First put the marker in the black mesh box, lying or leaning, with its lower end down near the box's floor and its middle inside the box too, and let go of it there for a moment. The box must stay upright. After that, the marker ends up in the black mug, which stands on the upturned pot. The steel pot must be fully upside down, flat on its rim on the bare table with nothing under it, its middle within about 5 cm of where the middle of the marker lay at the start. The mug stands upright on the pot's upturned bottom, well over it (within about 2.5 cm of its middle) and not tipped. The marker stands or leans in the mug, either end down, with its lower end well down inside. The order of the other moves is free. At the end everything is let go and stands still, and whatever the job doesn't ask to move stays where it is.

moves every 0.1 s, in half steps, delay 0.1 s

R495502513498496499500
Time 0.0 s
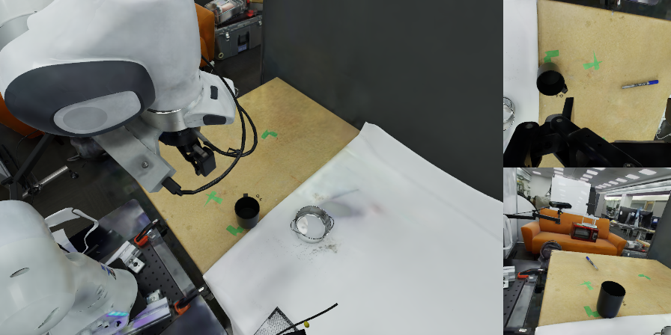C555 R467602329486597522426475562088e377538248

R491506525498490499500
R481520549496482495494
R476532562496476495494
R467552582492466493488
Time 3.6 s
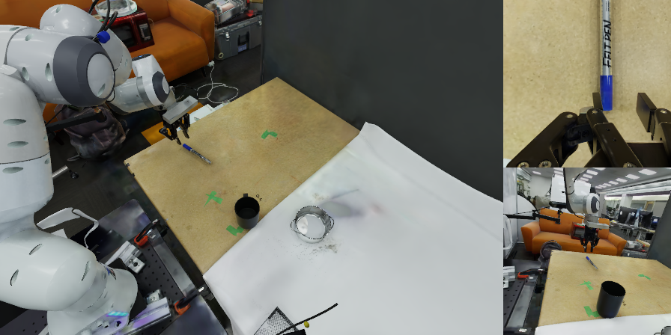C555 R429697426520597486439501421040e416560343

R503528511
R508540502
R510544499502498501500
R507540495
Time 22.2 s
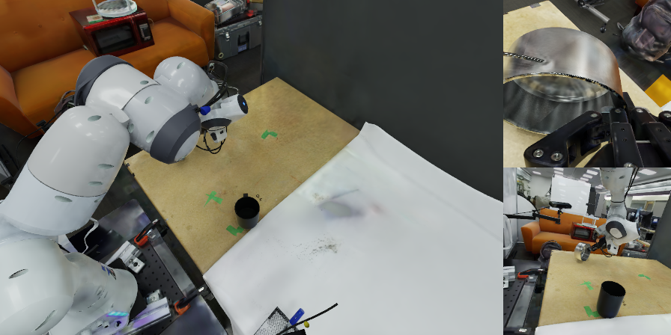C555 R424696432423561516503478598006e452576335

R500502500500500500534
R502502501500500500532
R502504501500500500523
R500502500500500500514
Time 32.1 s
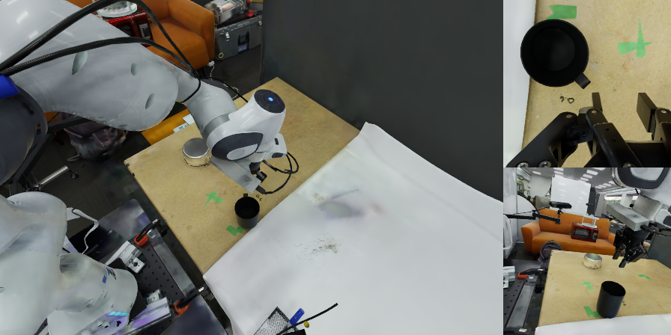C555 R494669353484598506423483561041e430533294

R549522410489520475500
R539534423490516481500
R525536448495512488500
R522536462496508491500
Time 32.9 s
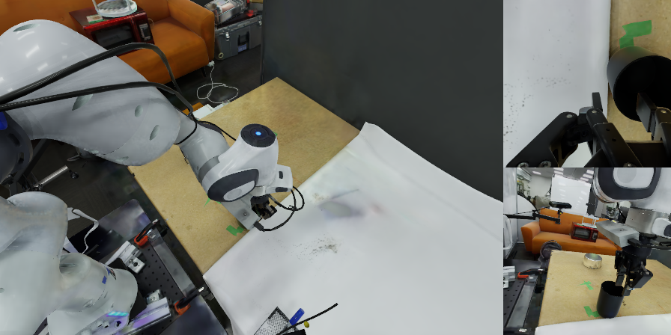C555 R504680336500600500431500572041e432533292

hold
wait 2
R499508497
R498516499
R499530502
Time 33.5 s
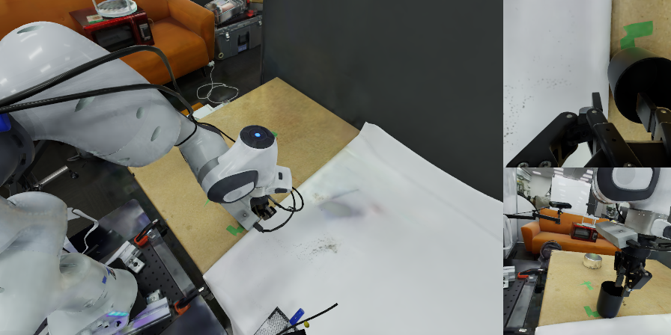C555 R504681335500600500431500572041e433534292

R501540503
R502544501
R502540501
R502528501
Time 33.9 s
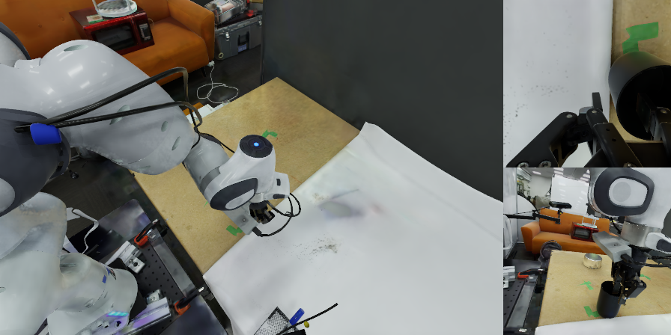C555 R504689335500600500431500572041e439537294

R502518501
R504508500500500500460
R503504502500500500460
R502502501500500500463
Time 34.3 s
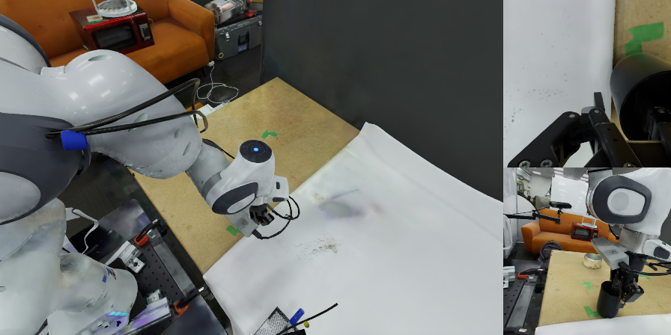C555 R504691335500600500431500572032e441538294

R500502500499500502473
R500502500499502502482
R502502501500502500491
R502500501500500500495
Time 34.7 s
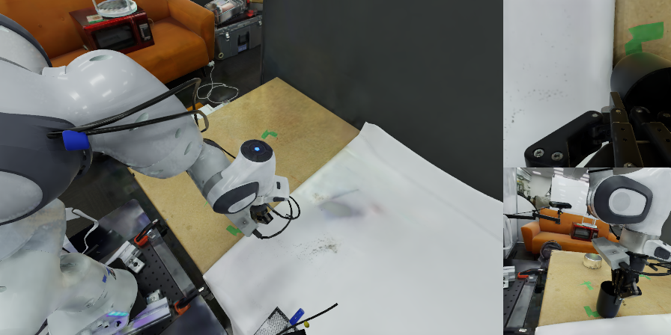C555 R504691336500600500431500572005e441538294

R500500500500500500495
R500500500500500500495
hold
R500492500
R500482500
R494460506
R489442512
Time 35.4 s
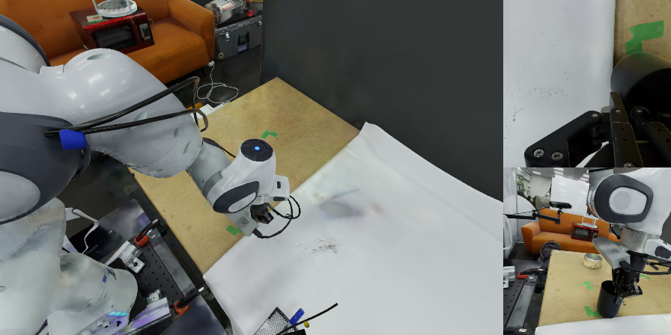C555 R504688336500600500431500572005e438537294

R474430529
R464430542
R450436563
R441442575
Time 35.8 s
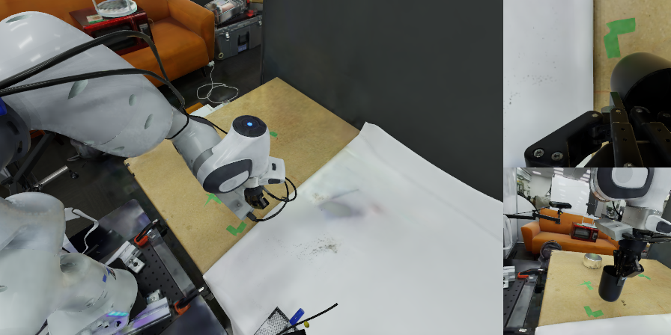C555 R498675345500600500431500572005e427532294

R431456588
R429468595
R426476601
R426478601
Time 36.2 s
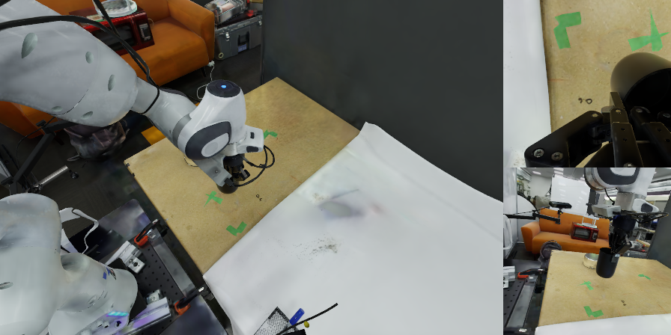C555 R483668364500600500431500572005e420531296

R429480600
R429484600
R431490601
R429492600
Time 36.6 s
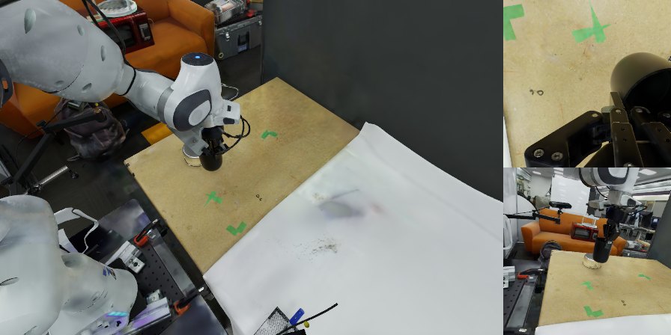C555 R467666385500600500431500572005e420532301

R433498597
R436500592
R449504577
R460502562
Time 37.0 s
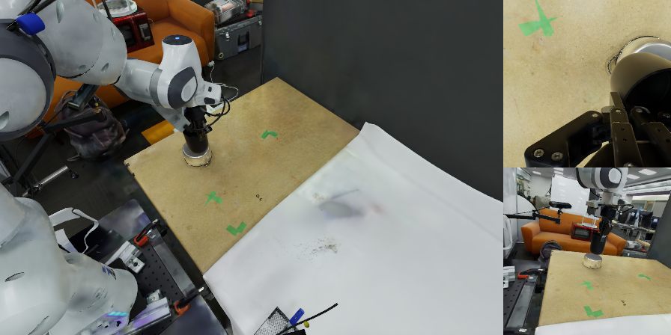C555 R453666404500600500431500572005e423535309

R475500539
R483498530
R495496513
R500496504
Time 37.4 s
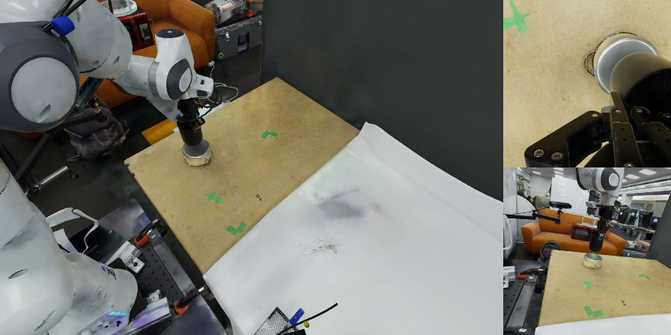C555 R449667411500600500431500572005e425538313

R504496498
R501496498
R500494500
R500494500
R500496500
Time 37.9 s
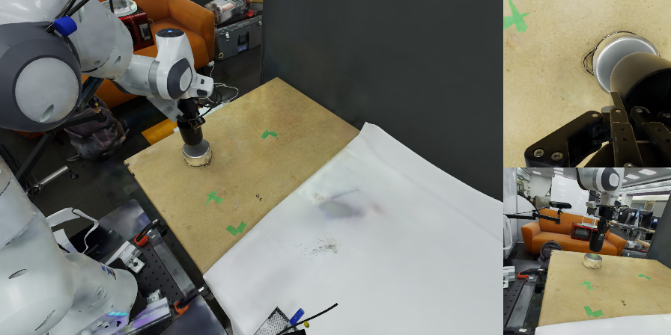C555 R449667410500600500431500572005e426538313

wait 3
R500508500
R501516498
R501530498
R504538498
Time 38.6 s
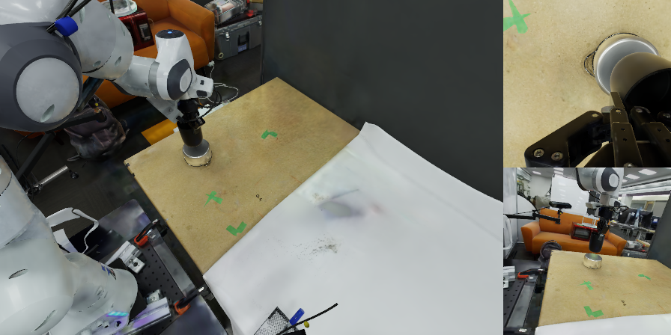C555 R449669410500600500431500572005e426538314

R503538499
R504534500
R503522502
R502514501
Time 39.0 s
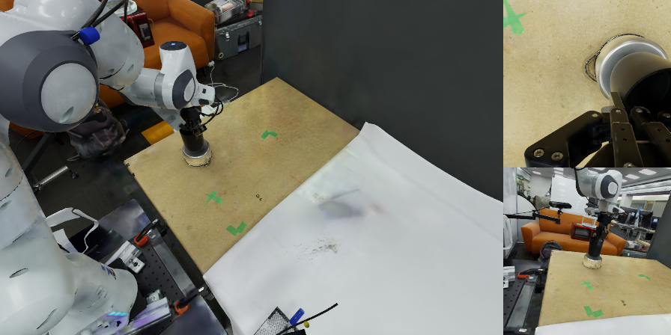C555 R450676409500600500431500572005e429541316

R501504503
hold
R502502501500500500535
R502502501500500500535
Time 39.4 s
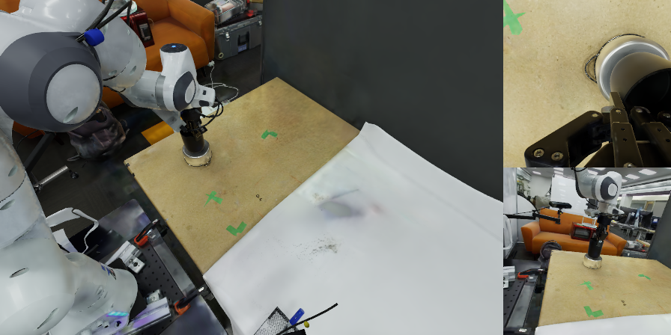C555 R450676409500600500431500572006e429541317

R502502501500500500533
R500504500500500500524
R498504499500500500515
R500502500500500500506
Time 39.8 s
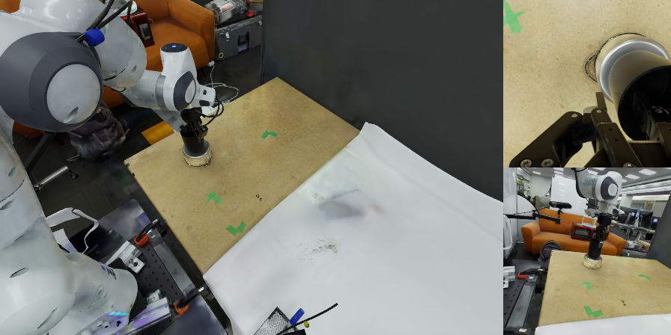C555 R450676410500600500431500572037e429541317

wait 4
R500490500
R500480500
R504466489498502499500
R508458477496502500500
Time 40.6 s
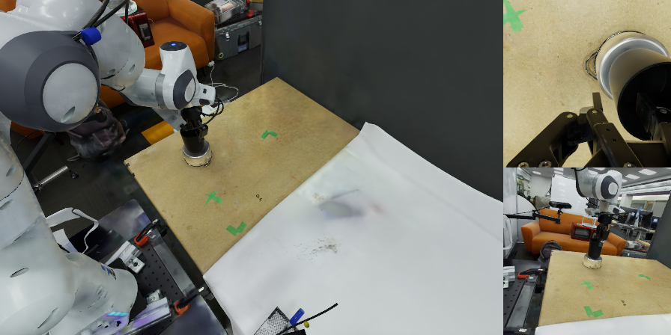C555 R450673410501600500432501573040e427540315

R524458454492506498500
R534464437489508496500
R549478410486512492500
R560490396483514490500
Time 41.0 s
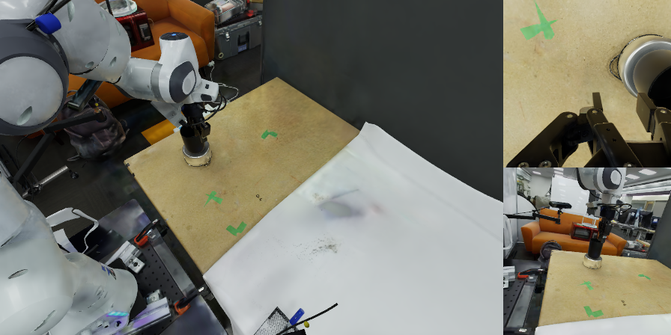C555 R458666397504600492436509577040e423536309

R569502383481516489500
R572506382481516489500
R570508381481516489500
R570508381480516486500
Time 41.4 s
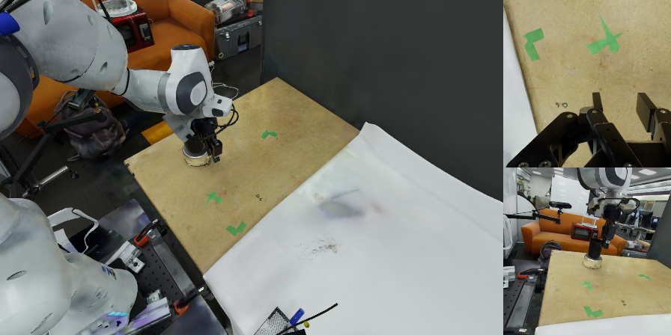C555 R473667373510597477447524581040e421533303

R569508383479518488500
R569508383479518488500
R572506382479516488500
R572508382480516486500
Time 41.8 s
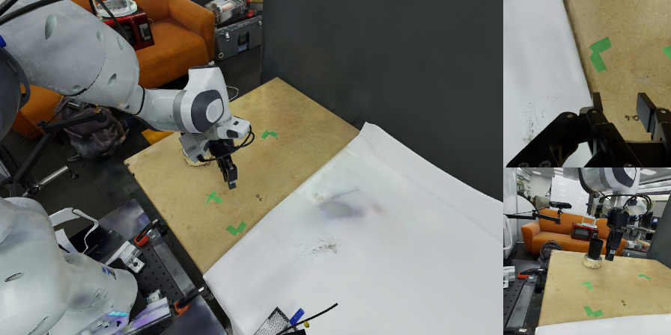C555 R488669348515591461461541582040e423533300

R569510383481516489500
R571512384481516489500
R571510384479516488500
R573510385479516488500
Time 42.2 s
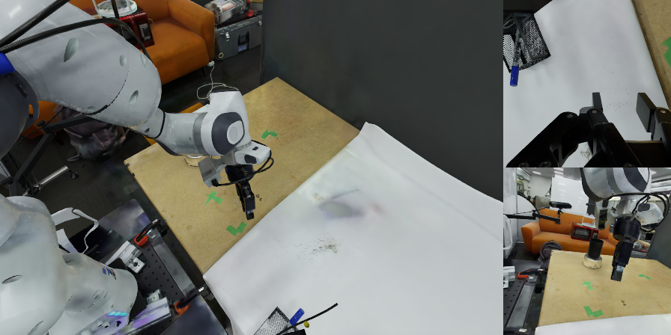C555 R502671323517583447475556579040e429534299

R573512385479518488500
R573512385479518488500
R569520387481516489500
R570524390481516489500
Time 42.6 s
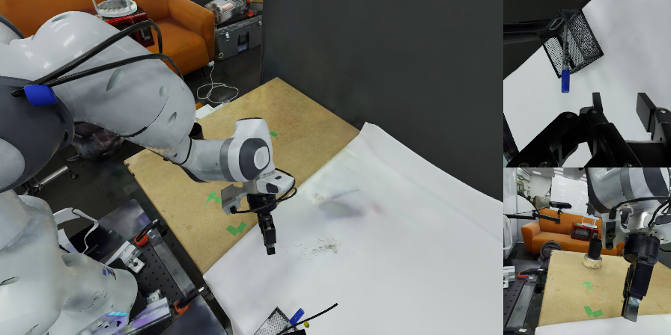C555 R515673302516574435489567573040e437537299

R561534397484514491500
R554540406485510494500
R536538429490508494500
R527534441493506496500
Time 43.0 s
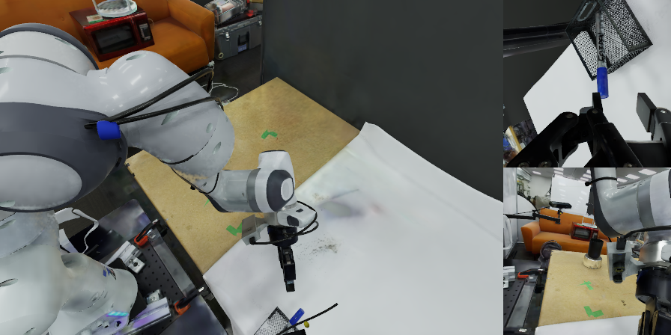C555 R527680281513565425500575566040e448544301

R515524465
R507518476
R501508489
R499502497
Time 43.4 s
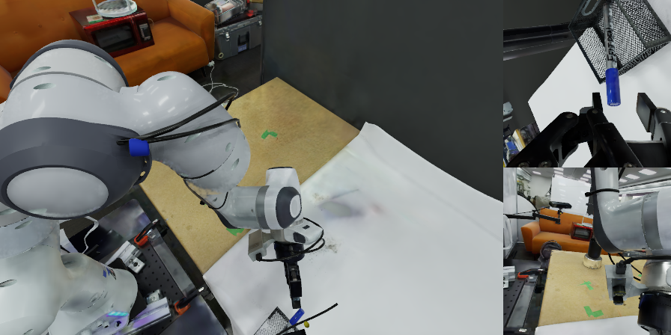C555 R530685274513564424502577564040e453548301

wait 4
R499504495
R498508492500498500500
R503514483
R506520478
